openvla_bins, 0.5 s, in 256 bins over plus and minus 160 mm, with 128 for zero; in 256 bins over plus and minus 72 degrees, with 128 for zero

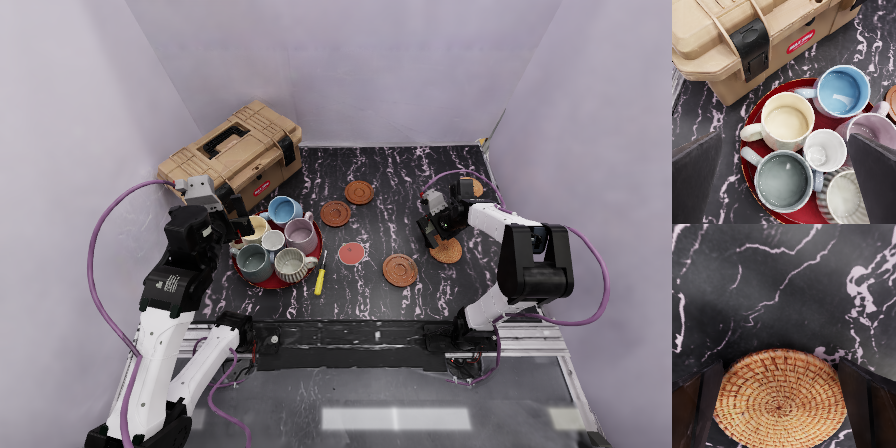R 337 43 937, -18 19 97, 85 -47 25, 85. L -267 -17 676, -14 -60 78, 98 -20 2, 92. Camera 852, -3 -51 -86

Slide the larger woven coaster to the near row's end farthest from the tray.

128 128 128 128 128 128 234 128 128 128 128 128 128 255
